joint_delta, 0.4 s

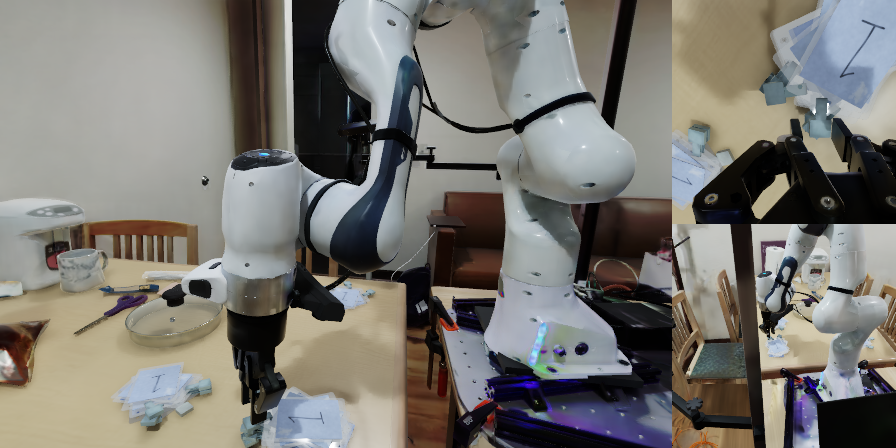R joints 7 20 19 -140 -38 160 18, 432 227 62, 11 -6 -99, -67 73 -12, 33. Camera 257 609 417, 16 -96 -23, -99 -16 1

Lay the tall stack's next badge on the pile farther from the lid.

R509524488509484526513501
